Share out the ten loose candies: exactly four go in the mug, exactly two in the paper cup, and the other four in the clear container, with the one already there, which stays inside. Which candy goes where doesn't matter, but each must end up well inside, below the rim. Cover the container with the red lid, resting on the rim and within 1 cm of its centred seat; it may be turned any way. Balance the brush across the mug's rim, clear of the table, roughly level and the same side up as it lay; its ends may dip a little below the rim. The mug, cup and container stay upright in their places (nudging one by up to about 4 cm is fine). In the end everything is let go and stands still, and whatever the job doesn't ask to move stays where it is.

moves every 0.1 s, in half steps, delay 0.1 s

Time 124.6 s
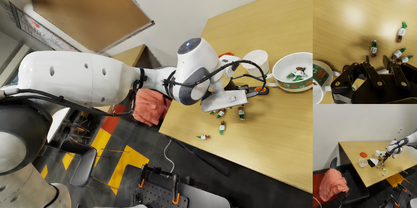C536 R480646345500600499402500521039e415502290

R499512496503494500500
R503512500503492500500
R505514504503492500500
R506516505501494502500
R508518507
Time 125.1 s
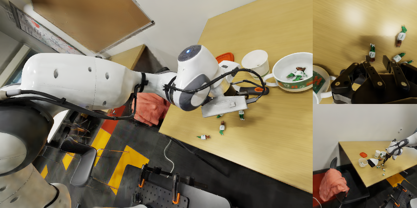C536 R478649342500600499402500520039e415502290

R510514507
R513508510503494500500
R514504512502494499500
R516502511502494499500
R514500512
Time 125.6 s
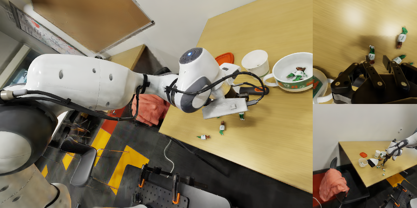C536 R478651342499600499402500520039e415503291

R513500510
R513500510
R512502509
R506502505
R502504503
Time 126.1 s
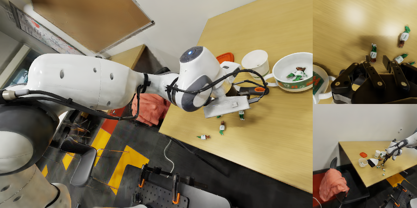C536 R479651342500600499402500518039e416503291

hold
R496500501
R496498501
R496496501
R497496500
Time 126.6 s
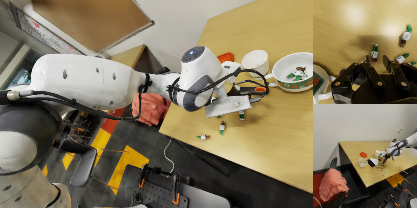C536 R480652343500600500402500518039e416504291

R496496498
R498498497
R498498497
R498498497
R496496498
R497496500
R497496500
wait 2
R499506498500506500500
R499516498500510500500
R499534498500512500500
R499552498500512500500
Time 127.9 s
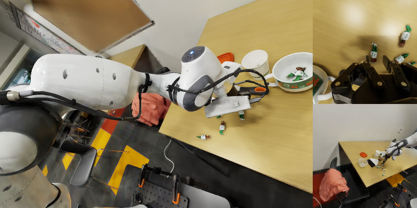C536 R479652343500600500402500519039e417505291

R502556499500510500500
R505554504502508499500
R510540507503506498500
R514528509505506496500
R513518510504506495500
